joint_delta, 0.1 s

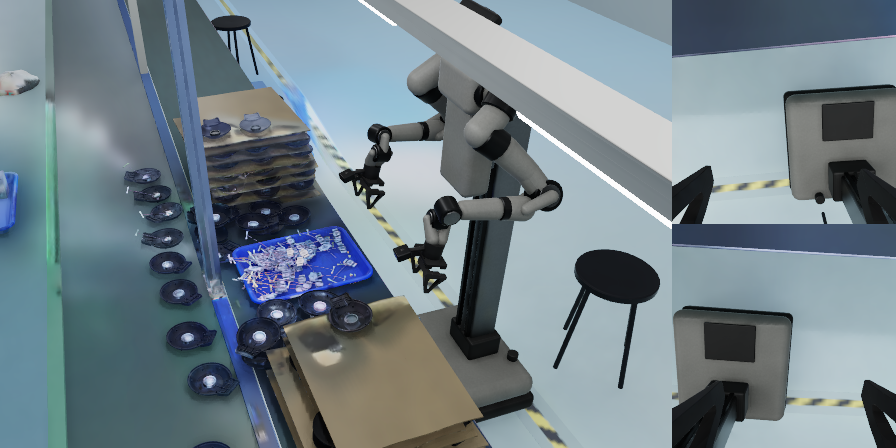R joints 45 28 9 -148 27 84 11, 273 -217 44, 23 2 -97, 9 -100 0, 89. L joints 45 32 14 -148 32 83 9, 272 239 45, 23 -3 -97, -9 -100 1, 89. Torso joints 709. Base. Camera 986 1549 1245, -27 -78 -56, -94 33 0

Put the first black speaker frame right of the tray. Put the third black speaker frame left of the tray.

R486497493501499498500500 L486496491502497497500500 B500500500
